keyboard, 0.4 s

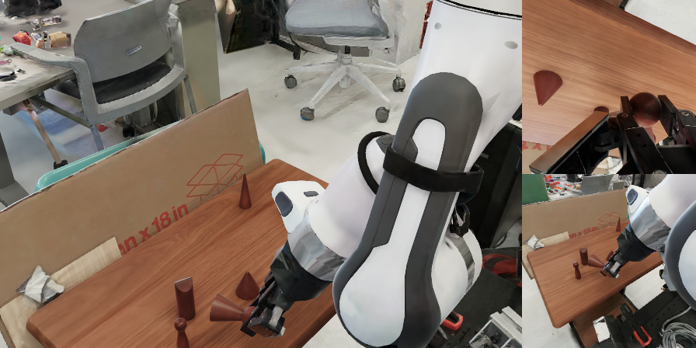R -9 619 527, -46 88 14, -27 2 -96, 31. Camera 703, 0 58 81, 100 0 0

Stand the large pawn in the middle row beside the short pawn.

> s1 x31
